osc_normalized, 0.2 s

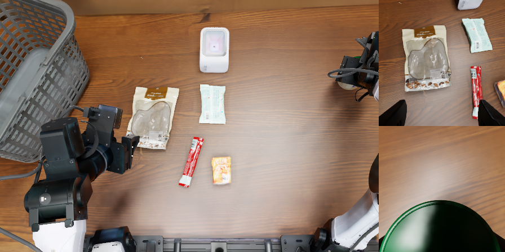R 464 -388 102, 52 -19 -83, -33 -94 1, 68. L 238 218 248, 63 -27 -73, -27 -95 12, 59. Camera 24 34 915, 34 5 -94, 0 -100 -5

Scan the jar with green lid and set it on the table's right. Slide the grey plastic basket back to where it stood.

[-0.011, -0.022, -0.046, -0.006, 0.011, 0.000, -0.21, 0.003, -0.002, 0.002, -0.004, -0.002, -0.001, -0.17]
